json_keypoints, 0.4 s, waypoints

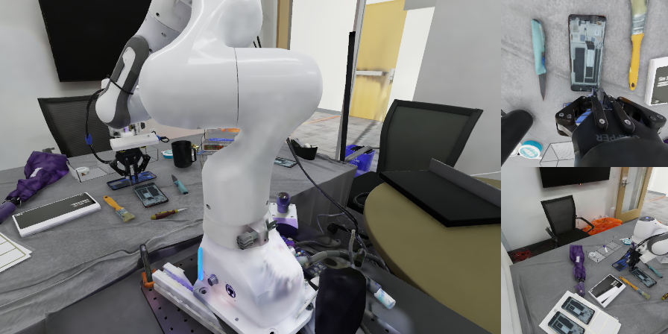R 586 27 35, 0 0 -100, 4 100 0, 14. Camera -315 224 433, 72 -58 -38, -63 -78 0
{"arm": {"points": [586.5, 27.0, 155.3, 585.5, 10.0, 35.3, 586.9, 44.2, 35.3]}}

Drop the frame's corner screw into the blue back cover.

{"arm": {"points": [588.1, 28.0, 139.0, 587.5, 11.1, 19.0, 588.9, 45.2, 19.0]}}
